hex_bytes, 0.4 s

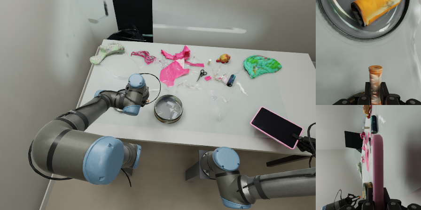R 782 904 283, -68 18 71, 13 98 -12, 13. L -71 930 534, 6 97 24, 24 -24 94, 16. Camera 1036, 1 88 47, 100 -1 0

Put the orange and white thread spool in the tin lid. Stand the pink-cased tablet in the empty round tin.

7E44A8CA16913F66F3FFDD6F6E184D7FC9083D2FFE
